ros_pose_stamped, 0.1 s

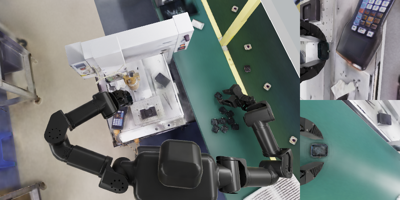R 430 -338 40, 39 42 -82, 73 -68 0, 55. L 394 244 38, 18 -33 -93, 93 36 5, 46. Camera 139 101 1267, 20 1 -98, 3 -100 -1
right_pose: {position: {x: 0.4297, y: -0.3378, z: 0.0400}, orientation: {x: -0.874, y: -0.381, z: -0.274, w: 0.122}}
right_gripper: {position: 0.0553}
left_pose: {position: {x: 0.3936, y: 0.2440, z: 0.0376}, orientation: {x: 0.559, y: 0.807, z: -0.087, w: 0.170}}
left_gripper: {position: 0.0457}

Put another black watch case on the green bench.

right_pose: {position: {x: 0.4298, y: -0.3379, z: 0.0401}, orientation: {x: -0.874, y: -0.382, z: -0.274, w: 0.121}}
right_gripper: {position: 0.0559}
left_pose: {position: {x: 0.3837, y: 0.2358, z: 0.0440}, orientation: {x: 0.561, y: 0.807, z: -0.074, w: 0.170}}
left_gripper: {position: 0.0000}
